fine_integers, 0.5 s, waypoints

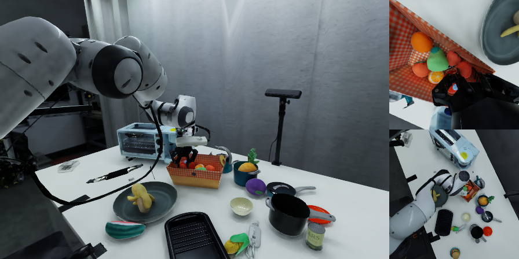R 684 195 78, -9 8 -99, -86 50 12, 40. Camera 110 -418 499, 71 65 -27, 66 -75 -5
68422,19511,7792,15397,-26888,-1746,4002

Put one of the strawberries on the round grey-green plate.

65605,18449,16531,15436,-26843,-1860,0
